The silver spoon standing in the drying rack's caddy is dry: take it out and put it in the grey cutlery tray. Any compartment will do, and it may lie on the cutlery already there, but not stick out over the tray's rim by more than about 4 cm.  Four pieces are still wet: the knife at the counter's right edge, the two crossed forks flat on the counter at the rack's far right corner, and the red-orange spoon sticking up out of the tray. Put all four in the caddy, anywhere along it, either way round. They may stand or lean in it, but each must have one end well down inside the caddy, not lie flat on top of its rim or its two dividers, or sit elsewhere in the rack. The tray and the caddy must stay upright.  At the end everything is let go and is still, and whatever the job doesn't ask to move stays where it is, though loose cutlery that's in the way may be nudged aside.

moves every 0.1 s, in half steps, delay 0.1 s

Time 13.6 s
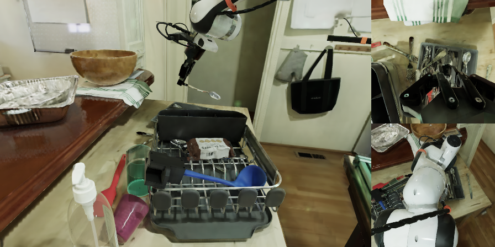C527 R497566470465593509527501596022e599472382

R528552567492518482490
R527556560492518485490
R522552550492516488490
R519544542493514490490
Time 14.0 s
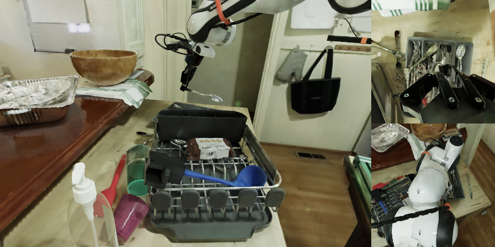C527 R500576479474596510532499595022e595482386

R514522529494512495490
R511514521493510496490
R512508514493510499490
R513506509493510499490
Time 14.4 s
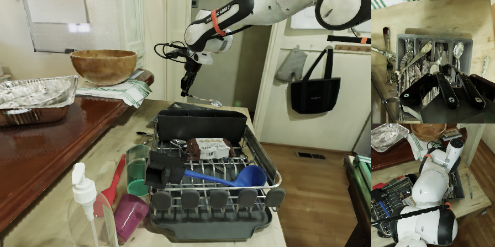C527 R501582482477597511534497594022e593488389

R514506508493510499490
R513506509493510499490
R513506509493510499490
R513506512494508500490
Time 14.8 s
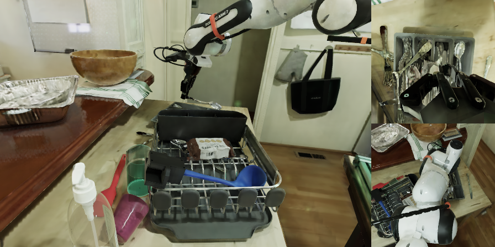C527 R501585482478597511534497594022e592490389

R515504511494508500490
R515496511494508500490
R512490511493508502490
R510486509493508502490
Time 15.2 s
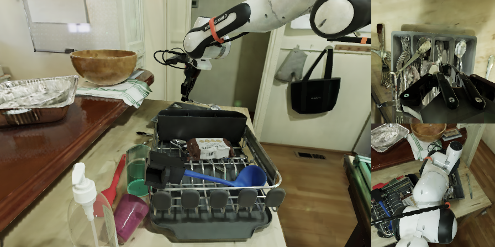C527 R501588483478597511534497594022e592492390

R510484509493508502490e503498503
R510486507493508502490e503496503
R509486502493508502490
R504490498496506502490
